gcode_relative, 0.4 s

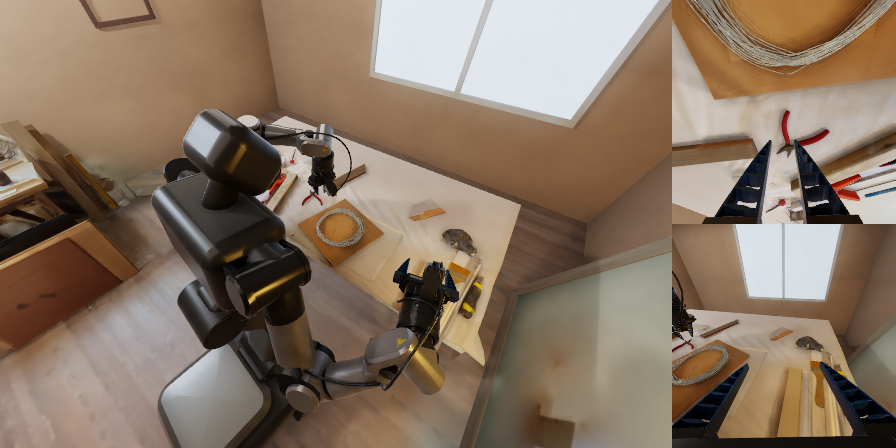R 344 -417 219, 90 36 -24, 37 -93 3, 101. L 466 163 68, 3 11 -99, -97 25 0, 30. Camera -95 -485 825, 47 46 -76, 70 -71 0

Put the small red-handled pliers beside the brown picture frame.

T2 G91 G1 X0.3 Y1.2 Z-8.0 A0.2 B0.0 C0.3 S30.1
